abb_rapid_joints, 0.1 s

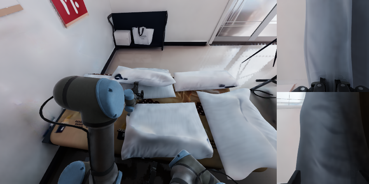R joints 49 -139 -132 -93 63 -88, 111 -70 119, 97 -25 4, 3 -1 -100, 87. L joints -94 -125 -110 -127 -89 -90, 722 116 240, 99 -11 -4, -4 1 -100, 15. Camera 68 -3 907, 62 11 -78, 12 -99 -5
T_ROB_R: MoveAbsJ [49.4,-138.9,-131.8,-92.7,62.6,-88.5], vmax, fine, tool0;
T_ROB_R: g_MoveTo 87.1;
T_ROB_L: MoveAbsJ [-94.1,-125.0,-109.8,-126.7,-89.1,-90.1], vmax, fine, tool0;
T_ROB_L: g_MoveTo 14.8;

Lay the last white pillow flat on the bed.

T_ROB_R: g_MoveTo 87.6;
T_ROB_L: MoveAbsJ [-94.0,-123.6,-110.4,-125.4,-89.0,-90.2], vmax, fine, tool0;
T_ROB_L: g_MoveTo 0.2;
